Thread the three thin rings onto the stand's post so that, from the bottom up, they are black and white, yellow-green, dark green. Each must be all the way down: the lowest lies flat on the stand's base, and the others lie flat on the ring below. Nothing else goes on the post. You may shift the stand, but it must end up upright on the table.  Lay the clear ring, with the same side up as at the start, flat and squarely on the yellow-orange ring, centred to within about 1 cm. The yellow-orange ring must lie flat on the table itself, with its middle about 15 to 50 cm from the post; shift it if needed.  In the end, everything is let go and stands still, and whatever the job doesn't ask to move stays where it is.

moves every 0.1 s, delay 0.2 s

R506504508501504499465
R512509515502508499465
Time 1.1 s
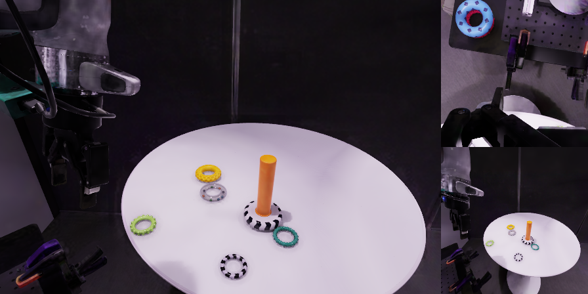C529 R441570329482596477421500561084e359465279

R519515525502513498466
R524520533503516499481
R527522538503519500495
R530522541502520500500
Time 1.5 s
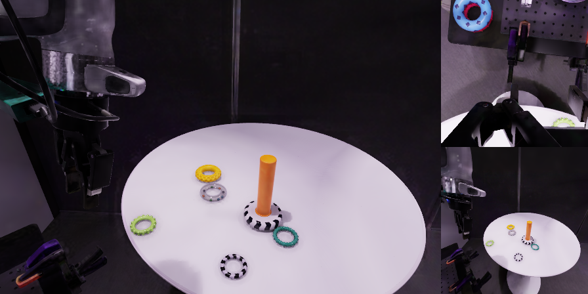C529 R445573333485597481426501567049e363463282

R532521542502520500500
R533521543502520499500
R524514533501515500500
R523514533501515499500
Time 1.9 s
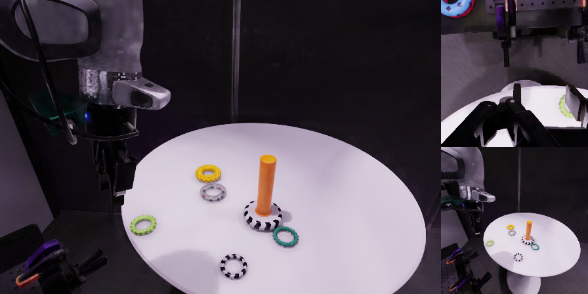C529 R453580343484598487440500580049e373460291

R524514536502516498500
R527516541503518497500
R521512532502514499500
R522514533502514499500
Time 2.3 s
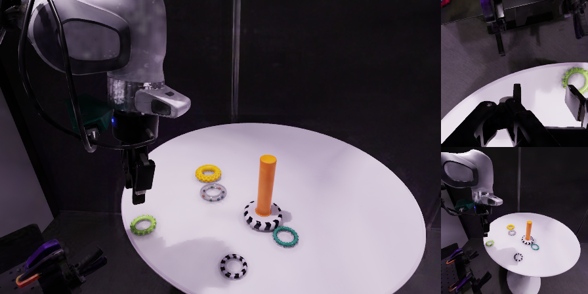C529 R459584350485598490450501587049e382458298

R525516536502516499500
R528518541502518498500
R521515534501514499500
R523516535501514499500
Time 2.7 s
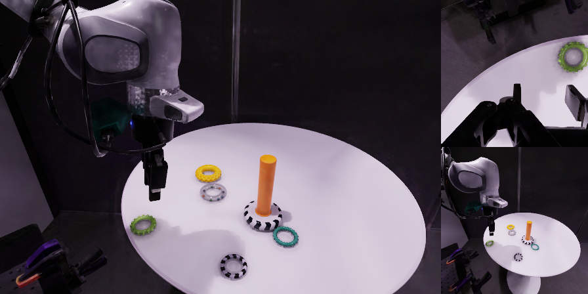C529 R466589359487599495465500594049e390459306

R525517537502516498500
R528519542502518497500
R522515534502514498500
R522516535501515498500
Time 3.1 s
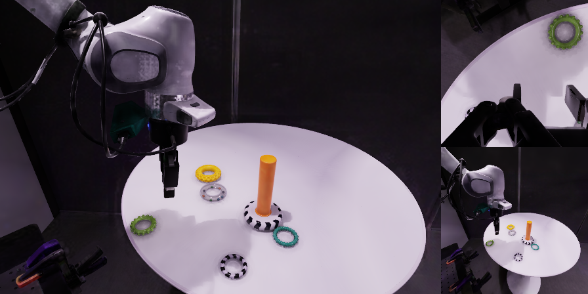C529 R472593367489599497478501598049e398460313

R525517537502516498500
R528518541502518497500
R522515533502514498500
R523517535501515498500
